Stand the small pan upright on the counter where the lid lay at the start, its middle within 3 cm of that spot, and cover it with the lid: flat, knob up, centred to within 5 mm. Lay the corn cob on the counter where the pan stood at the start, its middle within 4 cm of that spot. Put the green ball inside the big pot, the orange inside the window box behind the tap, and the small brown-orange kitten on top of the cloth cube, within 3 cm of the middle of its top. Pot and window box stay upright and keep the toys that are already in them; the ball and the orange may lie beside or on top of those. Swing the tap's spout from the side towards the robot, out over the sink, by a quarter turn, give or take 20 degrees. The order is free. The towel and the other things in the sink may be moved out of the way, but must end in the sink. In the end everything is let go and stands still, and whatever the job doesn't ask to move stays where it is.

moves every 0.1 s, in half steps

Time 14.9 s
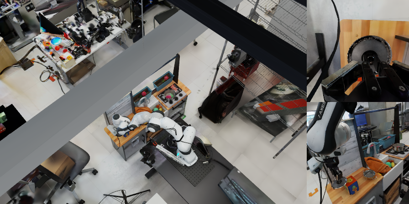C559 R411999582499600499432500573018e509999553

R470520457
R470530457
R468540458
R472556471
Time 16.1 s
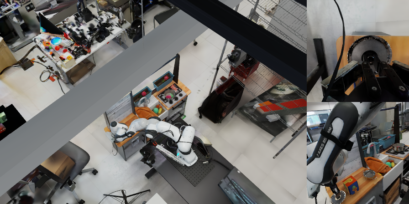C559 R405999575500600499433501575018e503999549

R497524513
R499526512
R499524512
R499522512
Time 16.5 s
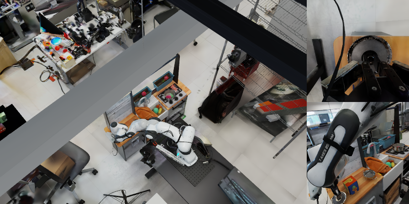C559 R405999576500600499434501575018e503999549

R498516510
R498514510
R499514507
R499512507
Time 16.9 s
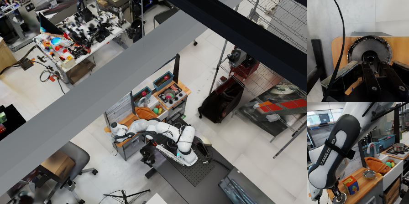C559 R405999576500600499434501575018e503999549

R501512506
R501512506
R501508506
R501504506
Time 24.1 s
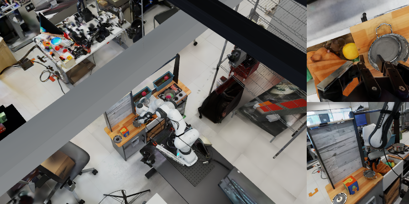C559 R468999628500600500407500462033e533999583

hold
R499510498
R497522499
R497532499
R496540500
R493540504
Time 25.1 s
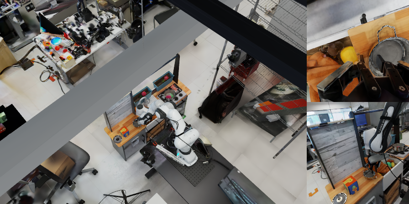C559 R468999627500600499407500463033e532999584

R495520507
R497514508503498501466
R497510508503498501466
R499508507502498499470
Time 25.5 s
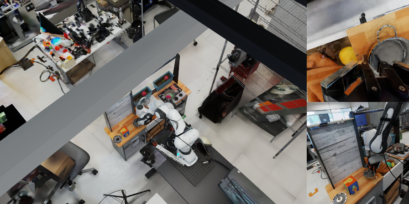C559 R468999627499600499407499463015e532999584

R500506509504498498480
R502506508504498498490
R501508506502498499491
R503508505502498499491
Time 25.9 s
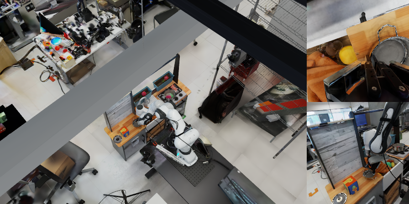C559 R467999628500600499407499463008e532999584

R502508504502498499491
R504484503
R504460500
R505436497
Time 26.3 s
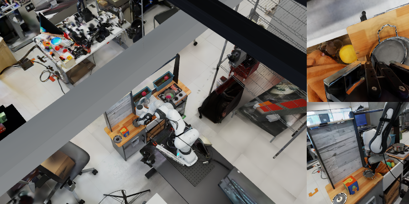C559 R467999629500600500407500462008e531999584

R507414496
R509420491
R515436481
R519456475494500496491
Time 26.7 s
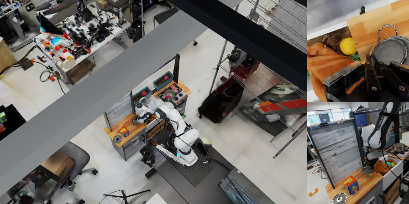C559 R466999631498600503408500462008e532999583

R520470472494500496491
R518476473494500496491
R517476476494500496491
R514476479494500496491
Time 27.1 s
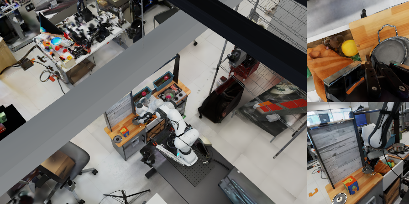C559 R467999630500600502408501462008e533999582

R510480484
R504486489
R502496495
hold
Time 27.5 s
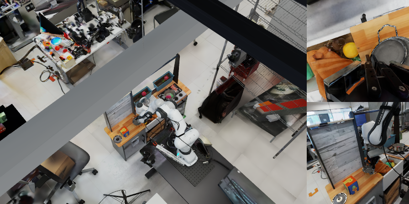C559 R468999628501600500408501462008e533999581

R499508503
R497508504
R495506503
R495506503
R495506503
R495506503
R495506503
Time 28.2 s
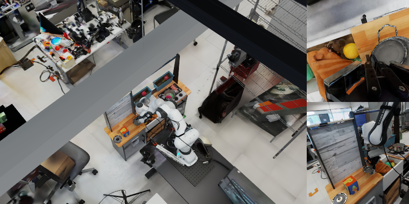C559 R469999627501600500408501462008e534999582

R496506504
R494504505
R494502505
R494502505
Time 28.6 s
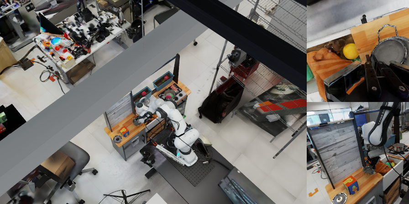C559 R469999628501600499408501462008e534999582

R496502504
R496502502
hold
hold
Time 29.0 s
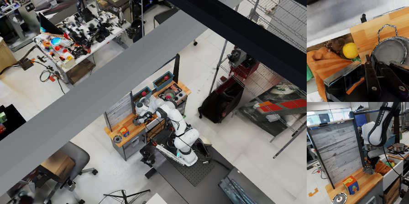C559 R468999628501600500408500462008e533999582

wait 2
R475504499501510502491
R450508498501520502491
R431512496500530500491
R424516495501532497491
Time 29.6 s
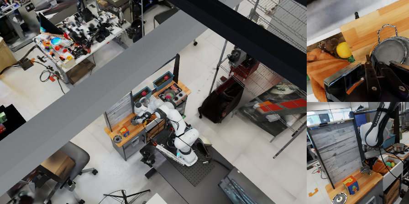C559 R461999627498600499405498470008e531999581

R431520496500532496491
R438520502502532495491
R447520506502530495491
R455520509501530493491
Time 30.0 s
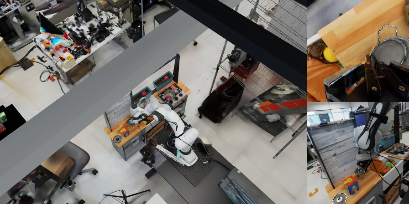C559 R451999625497600499401497483008e525999579

R472516512501522493491
R479518511501518493491
R483520511502516495491
R489518510502514495491
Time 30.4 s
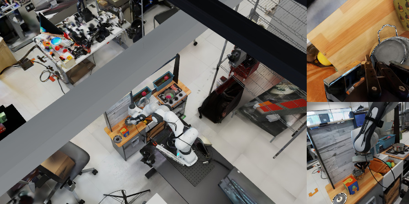C559 R446999626497600499400497491008e523999577

R493520508504512494491
R497520508503510492491
R499518507501508493491
R502518508501506493491
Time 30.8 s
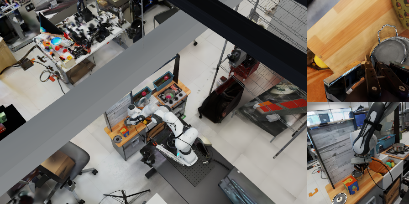C559 R444999626498600499400498494008e521999577

R504520507502506495491
R506514508502504495491
R508512507502504495491
R505510506502504495491
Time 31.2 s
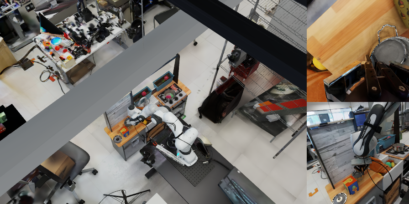C559 R444999626498600499400498494008e521999577

R505506506502504495491
R505504506502504495491
R507502505504504494491
R507500505504504494491
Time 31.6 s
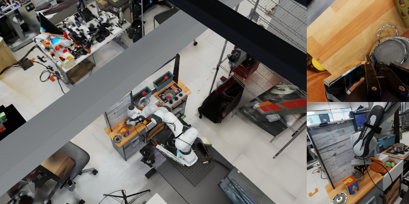C559 R444999626498600499400498495008e521999577

R507498505502504495491
R507498505502504495491
R507498505502502495491
R506498504
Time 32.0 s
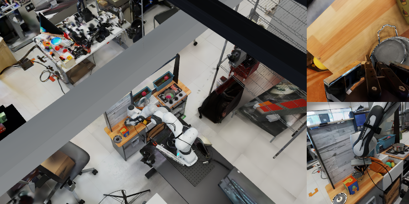C559 R445999626499600500400499496008e520999577

hold
hold
hold
hold
hold
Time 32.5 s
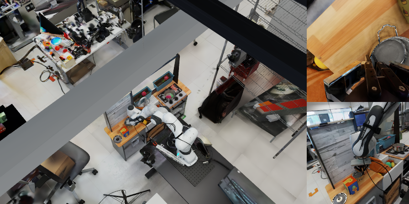C559 R445999627500600500400500496008e520999576

R502500499500500500525
R502500499500500500525
R502500499500500500524
R502500499500500500514
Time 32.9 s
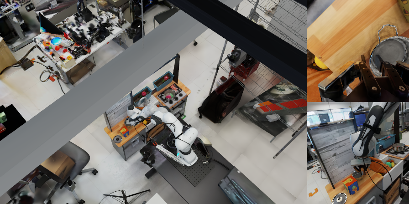C559 R445999627500600500400500496031e520999576

R500468496500502500505
R496438493
R480404470500514500500
R467380443497526499500
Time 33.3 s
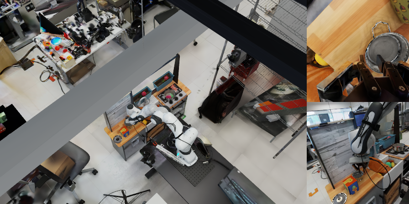C559 R442999627500600501400500500034e520999575

R450378409497534499500
R442384388497538499500
R447416388499532498500
R455446400498526496500
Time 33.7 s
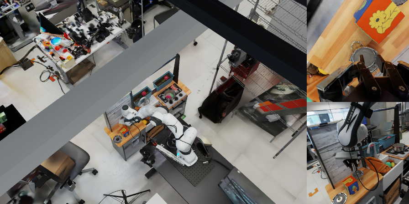C559 R430999613499600500401499517034e516999567

R462468414498522496500
R479484444499516498500
R475490450499514498505
R465492448500514500505
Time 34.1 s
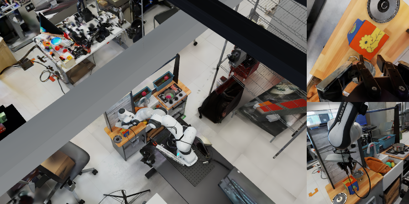C559 R424999602500600500403500525037e513999561

R454492438500514500500
R457494450500510500500
R451500446500510500500
R446508444500510500500
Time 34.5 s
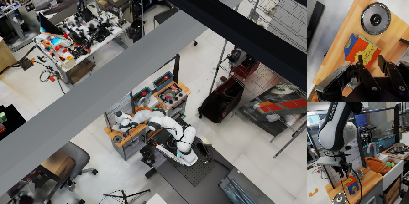C559 R418999593500600500405500530039e510999556

R438516439500512500500
R450518453500510500500
R451536455500508500500
R452552457500506500500
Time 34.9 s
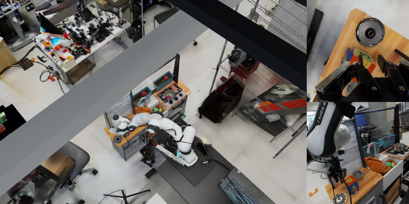C559 R412999584501600500406501534039e507999551

R452560457501506502500
R459554467
R468556480
R476554492
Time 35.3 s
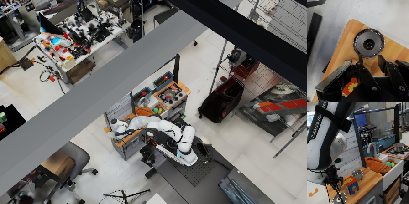C559 R408999577501600500407501536039e504999549

R480552501
R484548504
R484542504
R483534502
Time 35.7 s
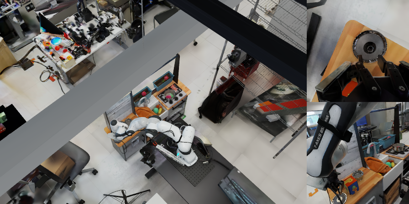C559 R407999577502600500407502536039e503999548

R484530499
R484526499
R484526499
R487526500
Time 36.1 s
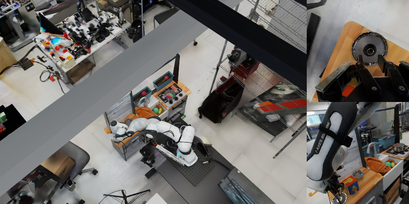C559 R407999577502600500407502536039e503999548

R487522502
R487516502
R488512504
R488508504
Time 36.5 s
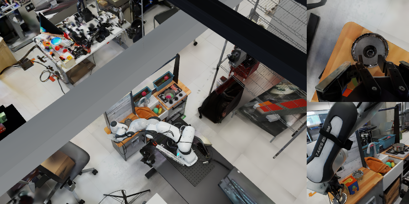C559 R406999576502600500407501536039e503999548

R490508503
R490508503
R492508502
R494506501
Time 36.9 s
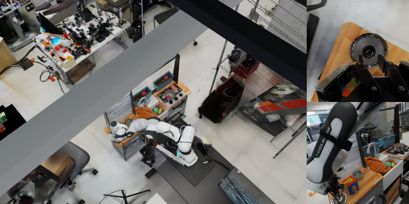C559 R406999577501600500407501537039e503999548

R494504501
R496500502
hold
hold
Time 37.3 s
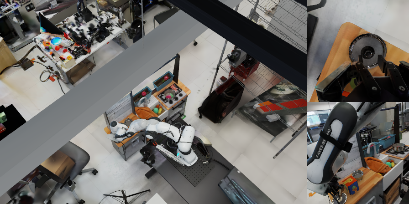C559 R405999577500600500407500537039e502999548

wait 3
R500512500
R500524500
R498534501
R496538502
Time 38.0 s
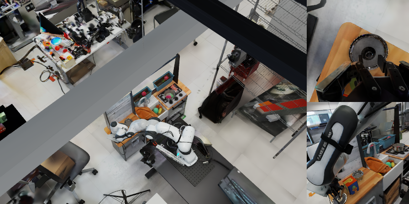C559 R405999577500600500407500537039e502999548

R495536503
R493532504
R492526502
R492522502
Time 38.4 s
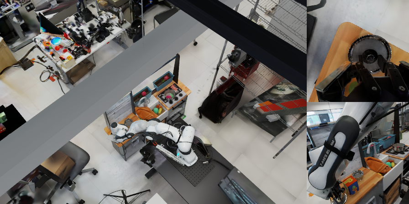C559 R405999577500600500407500537039e503999548

R494518501
R496514502
R496510502499500498461
R498506501499500498461
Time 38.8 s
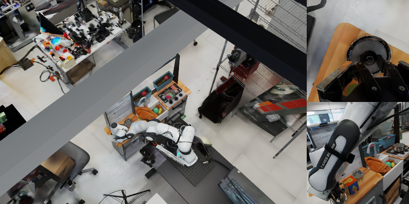C559 R404999577499600500407499537030e503999547

R501508502499500498465
R504508500499498498475
R506508499499498498482
R506508499499498498482
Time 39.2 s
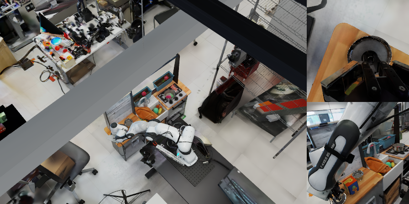C559 R404999577499600500407499537018e503999547

R506508499499498498482
R506508499
R506484499
R508458498
R508434498
R510408497
R513416496
R520434495
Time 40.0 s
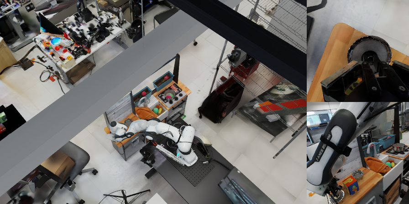C559 R402999578498600501407498537018e502999548

R527458491497500495490
R530474492497500495490
R527484491497500495490
R525492492
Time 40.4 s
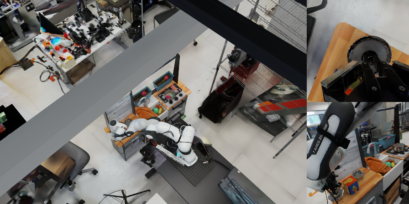C559 R402999578498600501407498537018e503999548

R522502491
R519510493
R513512496
R504510498
